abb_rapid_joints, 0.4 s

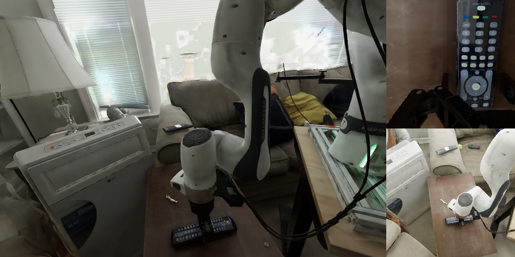R joints 22 52 7 -119 -37 171 28, 423 296 19, 0 0 -100, -59 81 0, 62. Camera 289 581 529, 40 -81 -42, -91 -40 -8
MoveAbsJ [21.9,52.0,6.9,-119.4,-37.0,170.7,27.9], vmax, fine, tool0;
g_MoveTo 62.1;

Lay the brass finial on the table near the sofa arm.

MoveAbsJ [15.8,43.5,11.9,-122.8,-33.1,164.6,27.0], vmax, fine, tool0;
g_MoveTo 61.7;
